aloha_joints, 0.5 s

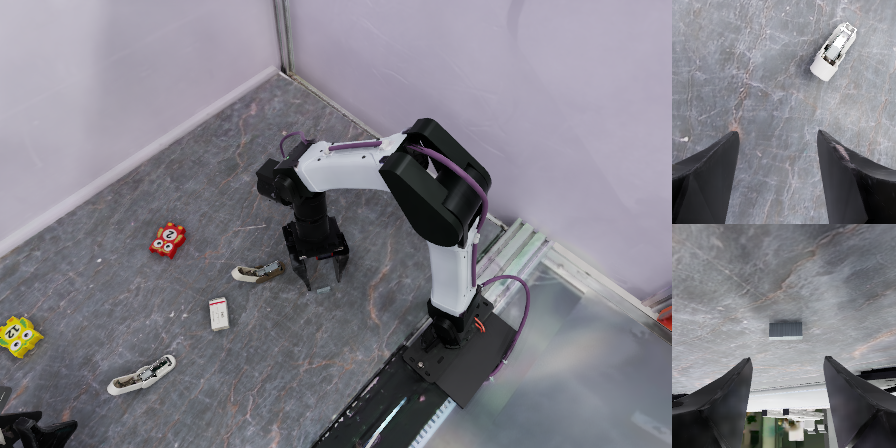R joints 10 106 68 -64 -10 40, 236 -207 42, -23 14 -96, -50 -86 0, 54. L joints 11 91 58 -34 52 56, 341 252 106, 38 -73 -56, -85 -52 9, 58. Camera -1 8 805, 34 -36 -87, -72 -70 1
[0.192, 1.582, 1.008, -0.590, 0.903, 0.972, 0.68, 0.175, 1.852, 1.193, -1.117, -0.171, 0.696, 0.64]

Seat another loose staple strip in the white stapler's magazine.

[0.192, 1.582, 1.008, -0.590, 0.903, 0.972, 0.68, 0.180, 1.908, 1.174, -1.041, -0.163, 0.659, 0.64]
